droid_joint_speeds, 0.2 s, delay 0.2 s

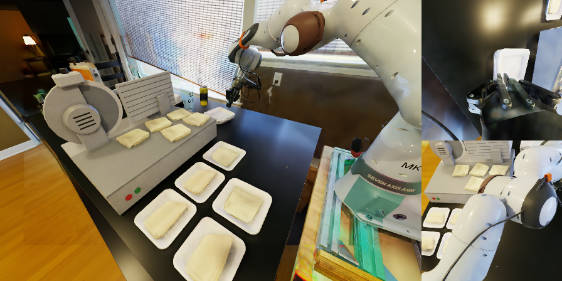R joints -23 58 -16 -65 43 107 -38, 665 -302 70, 13 46 -88, 19 86 48, 12. Camera 198 494 473, 50 -63 -59, -80 -60 -4

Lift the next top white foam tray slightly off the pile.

[-0.01, -0.01, 0.01, -0.03, 0.02, 0.01, -0.03, 0.86]
